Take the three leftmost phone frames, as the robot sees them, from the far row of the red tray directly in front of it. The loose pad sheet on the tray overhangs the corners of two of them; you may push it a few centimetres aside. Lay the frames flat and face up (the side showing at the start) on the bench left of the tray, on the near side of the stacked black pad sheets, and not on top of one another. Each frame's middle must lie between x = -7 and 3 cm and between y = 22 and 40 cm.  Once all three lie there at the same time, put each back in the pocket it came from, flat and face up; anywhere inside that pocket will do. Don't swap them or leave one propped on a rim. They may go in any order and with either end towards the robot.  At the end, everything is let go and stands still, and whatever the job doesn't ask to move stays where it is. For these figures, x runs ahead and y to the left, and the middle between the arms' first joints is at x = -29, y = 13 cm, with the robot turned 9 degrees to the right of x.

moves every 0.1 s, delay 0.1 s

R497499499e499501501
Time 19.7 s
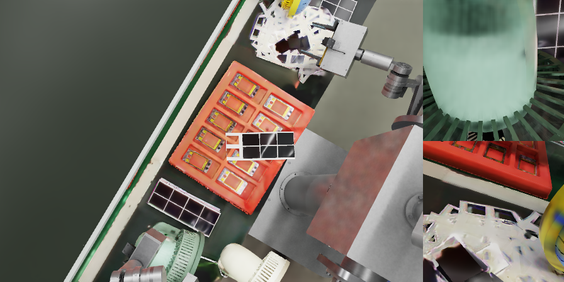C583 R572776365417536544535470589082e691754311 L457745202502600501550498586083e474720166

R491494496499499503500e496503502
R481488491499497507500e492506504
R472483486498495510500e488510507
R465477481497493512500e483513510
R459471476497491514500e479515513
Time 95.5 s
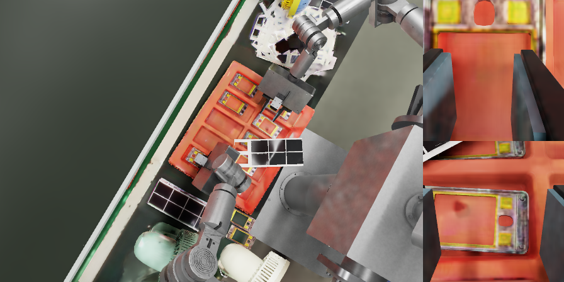C583 R543789305466577446415500553040e616732384 L488792266462590524553500585021e492686208

L501538499500500500510e506529507
L502519498499500500510e503514503
L501504499499500500510
L500500500500500500510
L500500500500500500510
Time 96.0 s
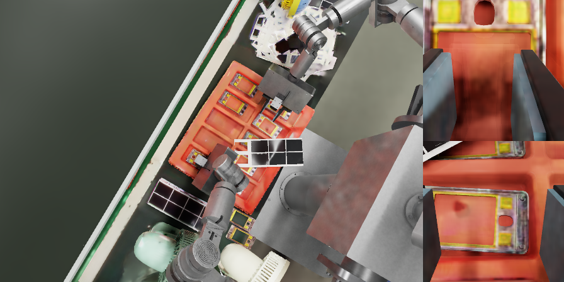C583 R543789305466577446415500553040e616732384 L488802266462590523553500585021e493694210

L500500500500500500510
L500501500500500500510
L500502500500500500510
L500501500500500500510
L501502500500500500510
L500503500500500500510e496509495
L500503500500500500510e495510494
L501503500500500499510
L500502500500500499510
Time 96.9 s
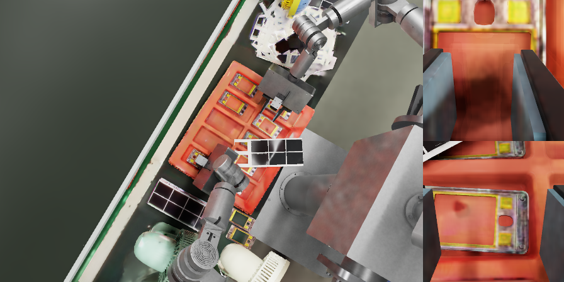C583 R543789305466577446415500553040e616732384 L488804266462590523553500585021e492697209

L500502500500500500510
L500503500500500500510
L500503500500500500510e498508496
L500502500500500500510e497509496
L501503500500500500510
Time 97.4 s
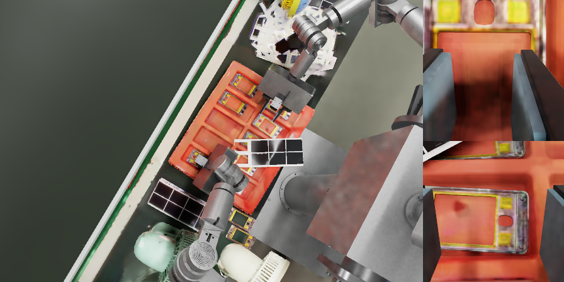C583 R543789305466577446415500553040e616732384 L488805266463590523553500585021e492699208

L500500500500500500510
L500500500500500500510
L500501500500500500510
L500501500500500500510
L500500500500500500510
L500499500500500500510
L500500500500500500496
hold
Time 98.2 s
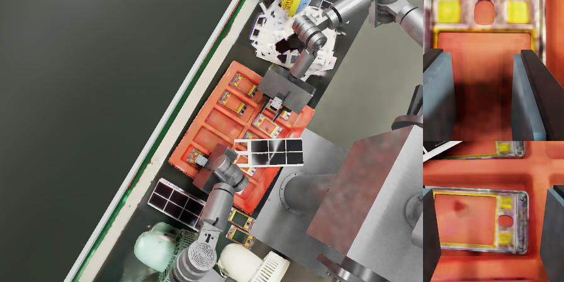C583 R543789305466577446415500553040e616732384 L488805266462590523552500585021e491700208

hold
hold
hold
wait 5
L500500499500500500489
L500500499500500500489
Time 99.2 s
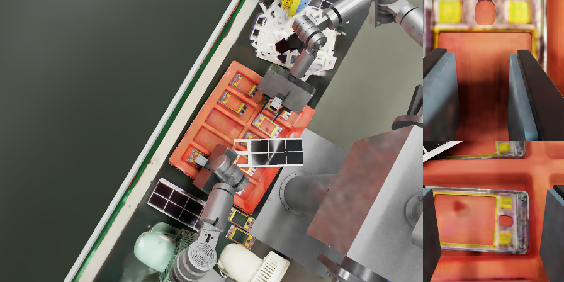C583 R543789305466577446415500553040e616732384 L488805266462590523553500585015e491700208

L500495500
L500490500
L501482499
L502477498e493488493
L505473494500500500530e492486491
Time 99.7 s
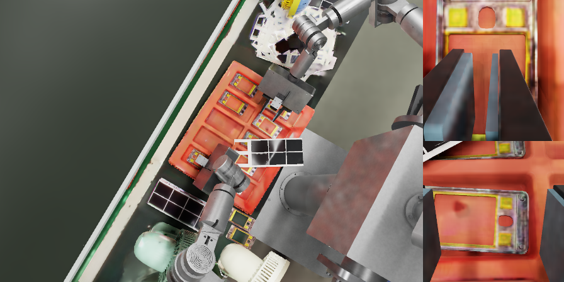C583 R543789305466577446415500553040e616732384 L489800266463590523553500585006e490696207

L508471489500500500530
L504483493501500500515
L500496499
hold
hold
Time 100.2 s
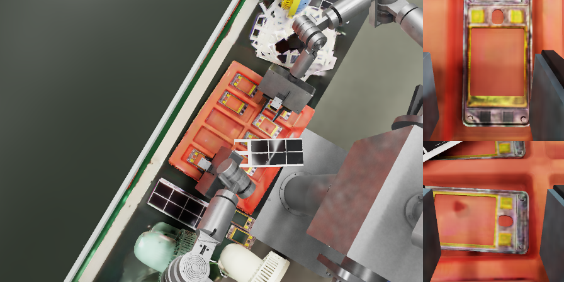C583 R543789305466577446415500553040e616732384 L491791263463590524553500585036e488690204

hold
L500500499500499500500e501499501
L503502496499495499500e502499503
L506504491499490497500e504499505
L508504487499486496500e505497506
L510504484498483496500e507497508
L513505482498479496500e509498510
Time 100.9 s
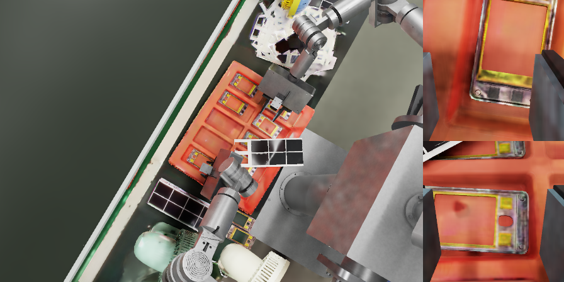C583 R543789305466577446415500553040e616732384 L494793258464592516537498593036e490690206

L514505479498476497500e510497511
L516504476497474498500e511496512
L517503474497473498500e512496512
L518502473497471500500e512496511
L518500473497470502500e514497512
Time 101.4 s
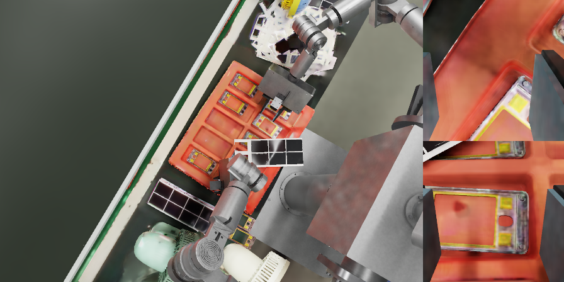C583 R543789305466577446415500553040e616732384 L503795245467594494486502599036e495688212

L519499473497471502500e514496511
L518497474496472504500e514496511
L517495475496472506500e514498511
L517495477496474506500e513497509
L516495479496476506500e512498509
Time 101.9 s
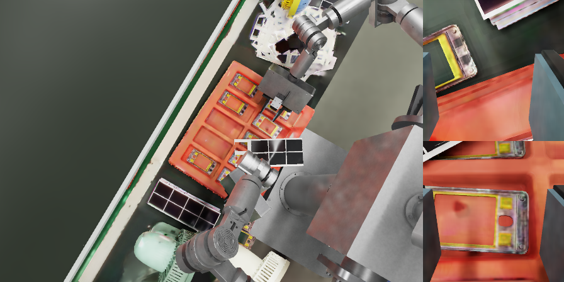C583 R543789305466577446415500553040e616732384 L514794230471591469435505576036e502687218

L514494482497478507500e511498507
L513495485497482507500e510498506
L510496488498486505500e508499505
L507496492499490504500e505498503
L504497496499494503500e504499502
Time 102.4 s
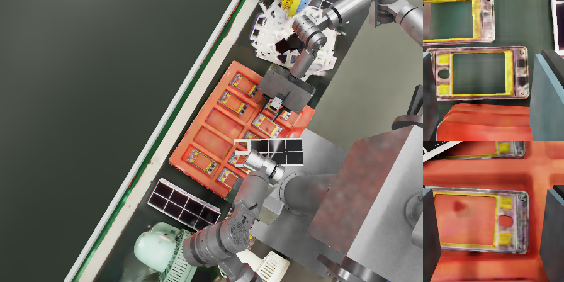C583 R543789305466577446415500553040e616732384 L521791222476586455412500548036e507686222

L501499498e502500501
hold
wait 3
L494513494e497508499
L483542477e490526496
L480559461e486539492
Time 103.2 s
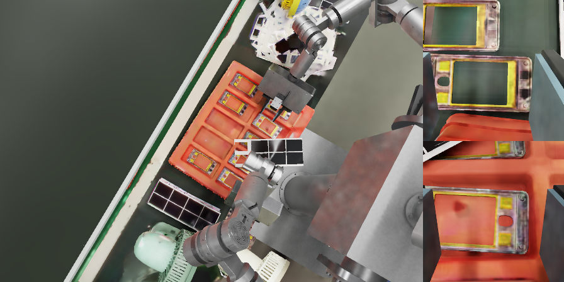C583 R543789305466577446415500553040e616732384 L520796219475585454411499545036e507688222

L488546463e489533492
L497519482e496515496
L500503496
hold
hold
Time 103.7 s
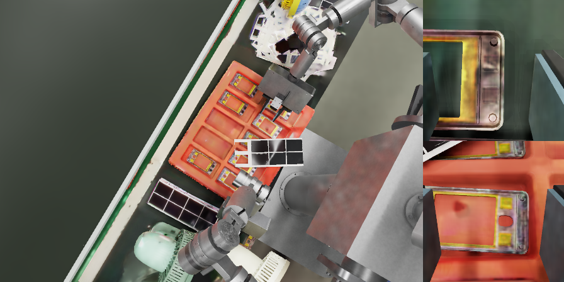C583 R543789305466577446415500553040e616732384 L515811208475585453411499545036e503699219

hold
L500501499
L500501498
L499501499
L499502499e490513490
L500502498e488515488
L502503498
L500502498
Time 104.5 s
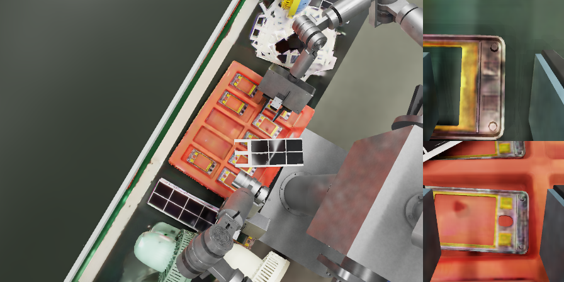C583 R543789305466577446415500553040e616732384 L515812207476585453411499545036e500703216

L500502498
L500502498e493511492
L499502498e491513490
L501503498
L500502498
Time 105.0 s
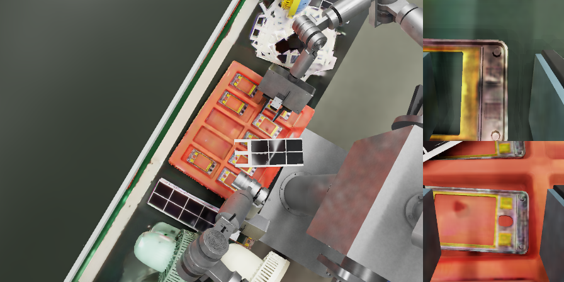C583 R543789305466577446415500553040e616732384 L515813206476585453411499545036e498706213

L500501498
Le495509493
L500502500e495511492
L501504500
L500503500
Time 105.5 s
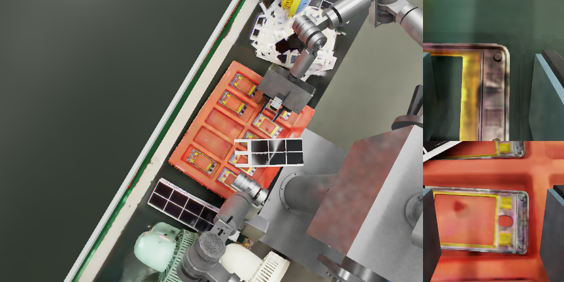C583 R543789305466577446415500553040e616732384 L514813205476585453410499545036e496709211

L500502500
L500502499
L501503499e497510494
L501503500e497512493
L502503500
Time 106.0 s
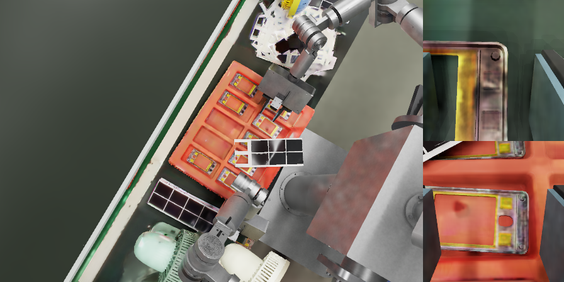C583 R543789305466577446415500553040e616732384 L514815205475585453411499545036e496711210

L500502500
L500500500
hold
hold
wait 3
L499500500500500500476
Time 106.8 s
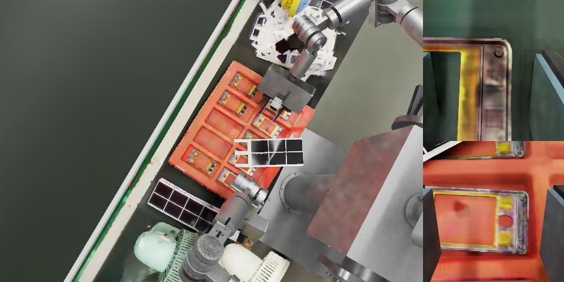C583 R543789305466577446415500553040e616732384 L514815205476585453411499545036e496712209

L500500500500500500476
L500500500500500500490
L500500500500500500493
L500500500500500500493
L500500500500500500493
L501494502
L502488504
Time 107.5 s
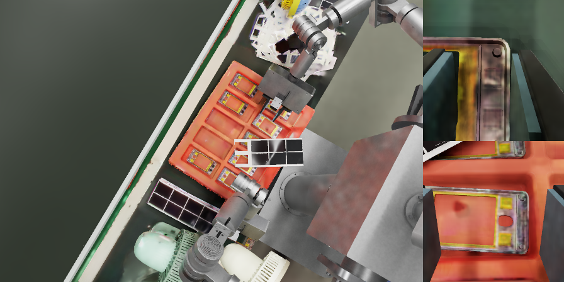C583 R543789305466577446415500553040e616732384 L514815205476585453411499545020e496712210

L506477513e500492502
L511467521e503488506
L513465524
L512465525
L509468532
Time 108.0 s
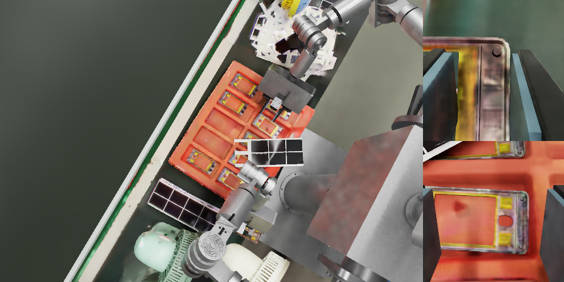C583 R543789305466577446415500553040e616732384 L519799214476585453410499544020e497706213

L507470539
L504484523
L501497505e501503500
Le498505498
hold
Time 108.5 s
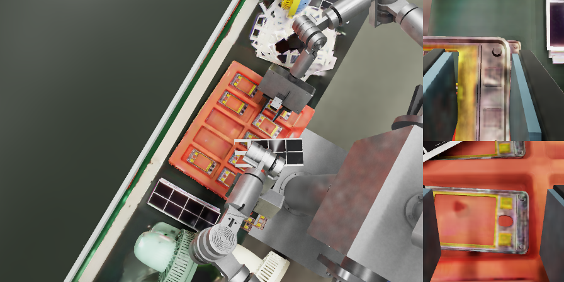C583 R543789305466577446415500553040e616732384 L521790225476585453411499545020e502700218

hold
hold
L502500500500499500490e500500500
L506502499500496499490e500500500
L511503498501493498490e499499499
L516504498501489497490e498498499
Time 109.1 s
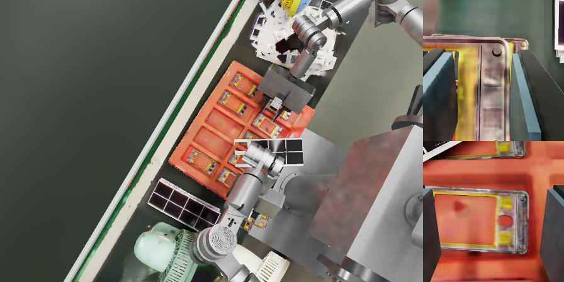C583 R543789305466577446415500553040e616732384 L523790225479585453409500541020e502701217

L521505498501485496490e499497499
L524506499501481496490e498497499
L528505501501477496490e498497499
L531504505501474496490e498496499
L532504509501471496490e498496499
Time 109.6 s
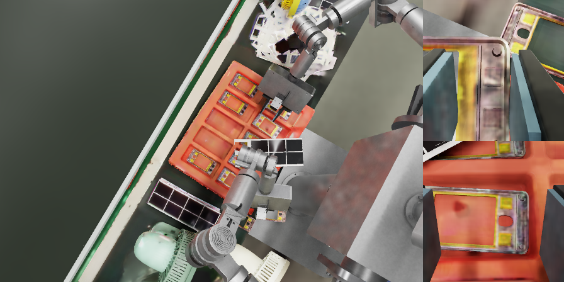C583 R543789305466577446415500553040e616732384 L538793225504587452400507505020e501699217

L531503515500468497490e498496499
L529501521499465497490e498496500
L526501528499463498490e498495499
L521501534498461499490e498496499
L514501540497460499490e498496499
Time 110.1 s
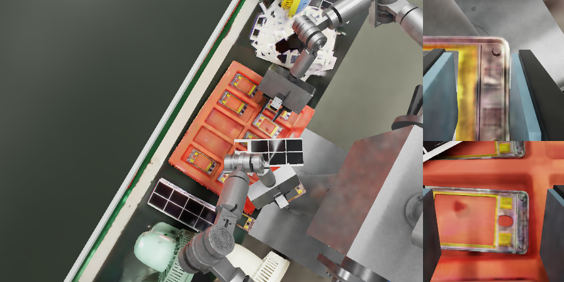C583 R543789305466577446415500553040e616732384 L555795238538586466420512441020e500697217

L506501545497459499490e498495499
L497501548497458499490e497495499
L488502549496457500490e497495498
L479503550496458500490e498496499
L472502548496460499490e498496499
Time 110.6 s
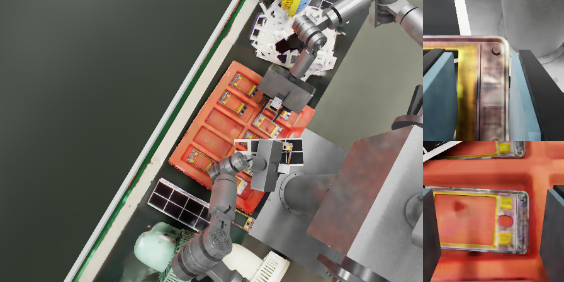C583 R543789305466577446415500553040e616732384 L554795265554584502491508401020e499694216

L465502544496461500490e498496499
L460502539497463500490e497496498
L458502534498466499490e497496498
L458502528498469499490e498497499
L460501522498473500490e498497499
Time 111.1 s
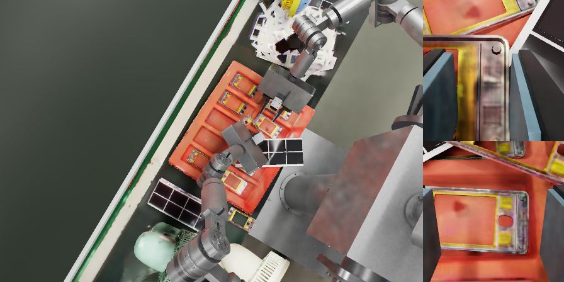C583 R543789305466577446415500553040e616732384 L533796287542584533559502420020e498693216

L465501517499477500490e499497499
L471501512499482500490e499498499
L479500507499487500490e499499499
L489499504500493499490e499499499
L496500501e500500500
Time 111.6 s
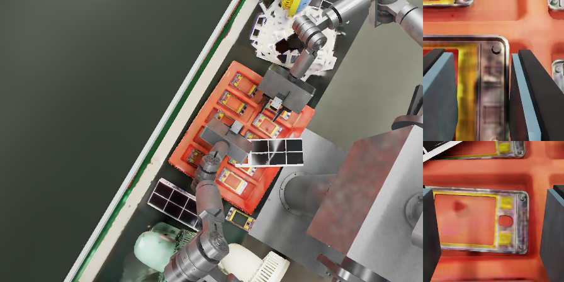C583 R543789305466577446415500553040e616732384 L517796294528585545584500446020e497692215

hold
hold
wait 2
L501506500e500505500
L500518500e501516501
L501520499e502519501
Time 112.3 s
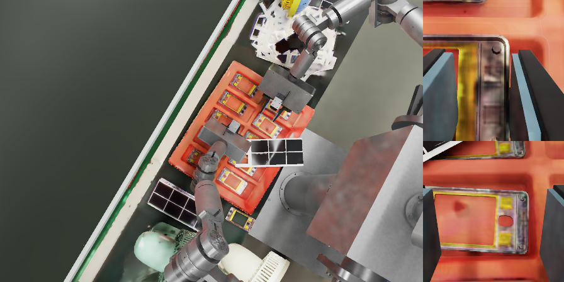C583 R543789305466577446415500553040e616732384 L515798295528585545585500447020e497693215

L502510499e501509500
L501502500
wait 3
L500501500
L500502500
hold
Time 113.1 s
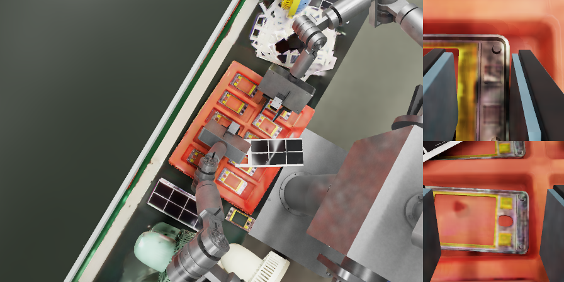C583 R543789305466577446415500553040e616732384 L515802295528585545585500448020e498697215

L500502500
L499502500
L500502500
L500503500
L500503500
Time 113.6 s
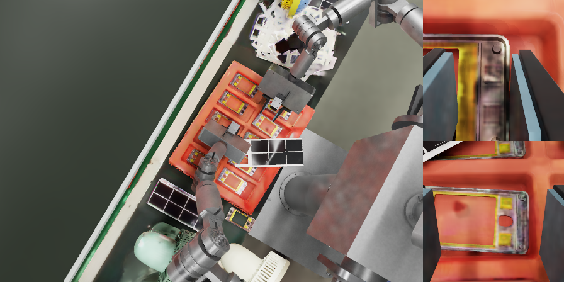C583 R543789305466577446415500553040e616732384 L515803295528585545585500448020e498698215

L500503500
L500502500e497506496
L500502500e496506496
L500503500
L500503500
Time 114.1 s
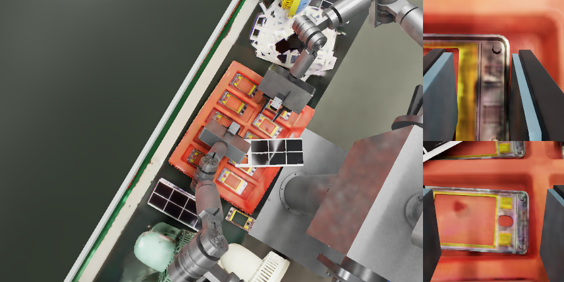C583 R543789305466577446415500553040e616732384 L516805295528585545585500447020e497700215

L500500500
L500500500
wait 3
L500500500
L500500500500500500515
L499500499500500500515
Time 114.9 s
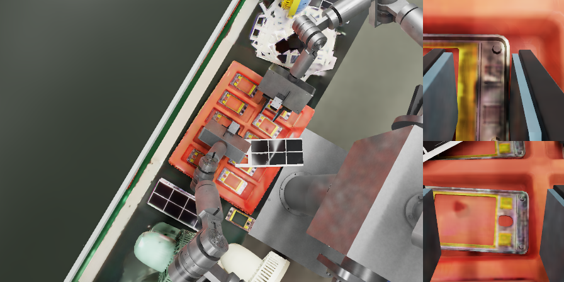C583 R543789305466577446415500553040e616732384 L515805295528585545585500448024e497701215

L500500500500500500506
hold
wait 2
L500495500
L500490500
L498482498
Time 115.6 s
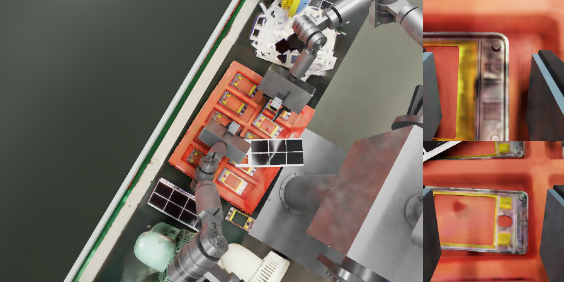C583 R543789305466577446415500553040e616732384 L516804295528585545585500447034e497699214

L497475497
L496471491500500500508
L497470485500500500508
L498483491
L498495499
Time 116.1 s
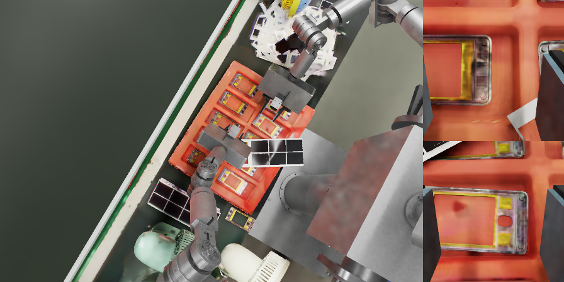C583 R543789305466577446415500553040e616732384 L515791290528585545585500447041e493687211

hold
hold
L501500499500501500500e500500500
L506501496500505501500e499500499
L512502491501511503500e499500499
L517502485501516503500e498499498
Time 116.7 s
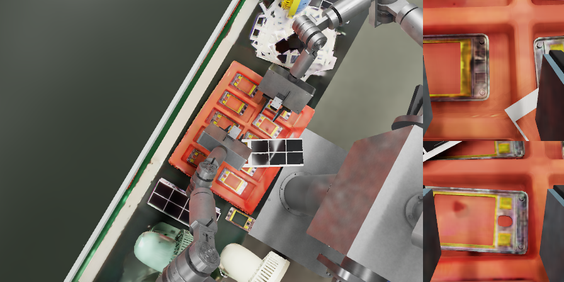C583 R543789305466577446415500553040e616732384 L516791289529585543582501442041e492686210

L521502480500521504500e498500498
L524503475501526505500e498500498
L526503470502529505500e497499497
L525503465502532505500e497499496
L524503462503535505500e497500496
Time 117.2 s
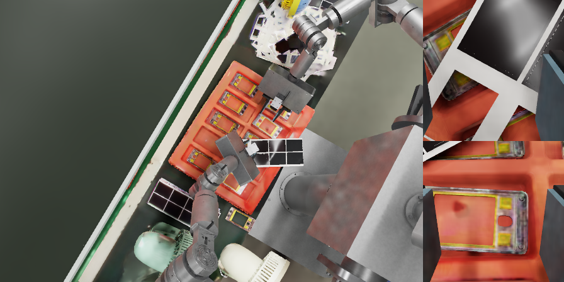C583 R543789305466577446415500553040e616732384 L529793275539588528545509411041e491685209

L521503458504538505500e496500496
L517503455504540505500e496499495
L512503454504541505500e496499495
L507503454505542505500e496499495
L501502456505542505500e496499495
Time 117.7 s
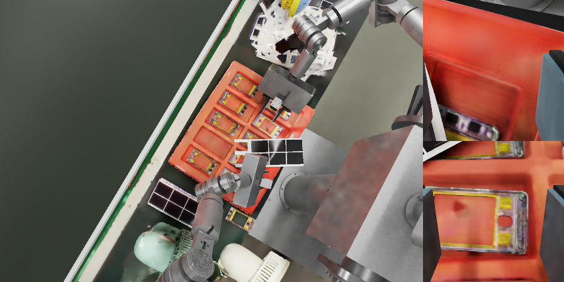C583 R543789305466577446415500553040e616732384 L539795250541591502468516407041e490685207

L494502458505542505500e496499495
L489503462505542505500e496500494
L484503466505541505500e496500495
L481502472505539505500e496499495
L477501478504537506500e496500495
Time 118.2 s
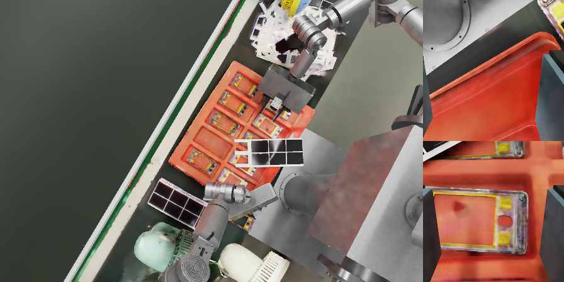C583 R543789305466577446415500553040e616732384 L534797229523596483409515462041e487685204

L476500483503535505500e497500496
L477500488503532505500e497500496
L477500493503528506500e497500496
L479500496502525505500e498500497
L482499498502521504500e498500497
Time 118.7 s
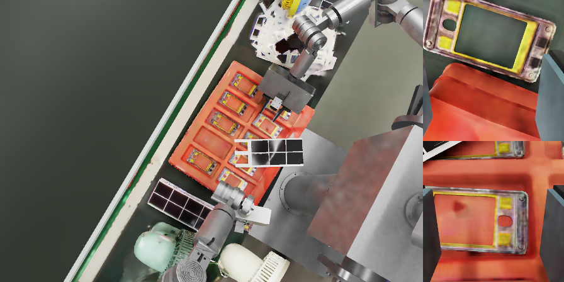C583 R543789305466577446415500553040e616732384 L520797221500598481403505524041e486685202

L485498500502516504500e498499497
L489499501501511503500e499500499
L494500501500506501500e500500499
L498500500e500500500
hold
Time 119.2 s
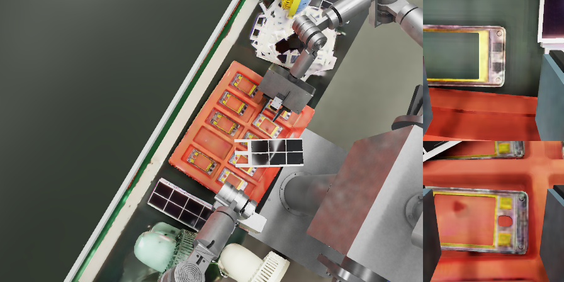C583 R543789305466577446415500553040e616732384 L514796221491598484411499545041e485686201

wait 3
L499516500e501511503
L498545498e503534507
L500549495e505538507
L502524495e503519503
L501505498
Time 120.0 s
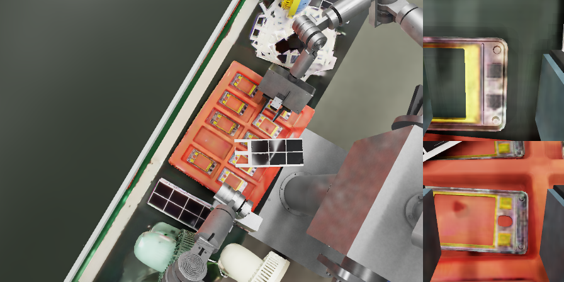C583 R543789305466577446415500553040e616732384 L513811220491598483411499546041e486696203

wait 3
L500501500
L500502500
L500502500
L500502500
L500502500
L500503500
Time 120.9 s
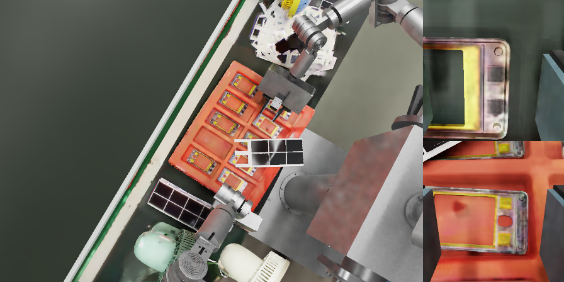C583 R543789305466577446415500553040e616732384 L514812220491598483411499546041e486697203

L500503499
L501503499
L501502500
L500502500
L500502500
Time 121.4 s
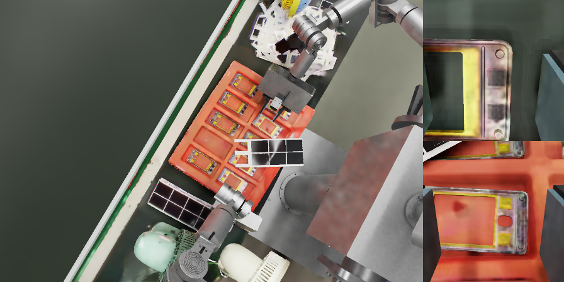C583 R543789305466577446415500553040e616732384 L514814220491598483411499546041e487698203

L500502500
L500503500
L500503500
L500503500
L500503500
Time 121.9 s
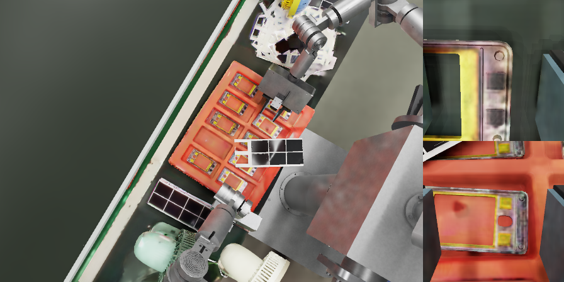C583 R543789305466577446415500553040e616732384 L514815220491598483411499545041e487699203

L500502500
L500502500
L501503500
L500503500
L500502500e498506497
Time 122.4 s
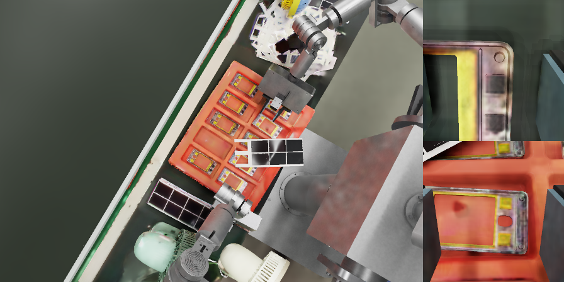C583 R543789305466577446415500553040e616732384 L514816220491598483411499545041e487700203

L501502499e498506497
L500500500
L500500500
hold
L500500500
L500499500
L500498500
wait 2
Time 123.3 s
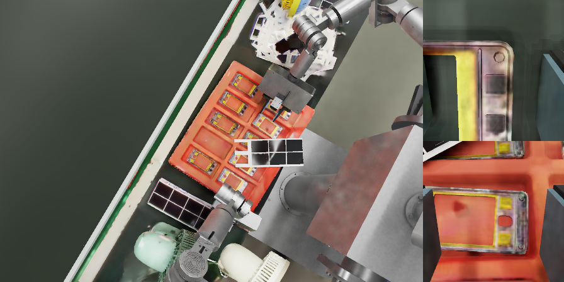C583 R543789305466577446415500553040e616732384 L514816220491598483411499546041e487701202

hold
L500500500500500500471
L500500500500500500471
L500500500500500500486
L500500500500500500492
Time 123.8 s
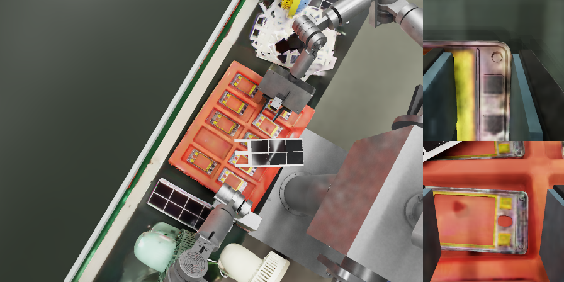C583 R543789305466577446415500553040e616732384 L514816220491598483411499546020e487701202

L500500500500500500493
L500500500500500500493
L499496498
L497493496
L498479498
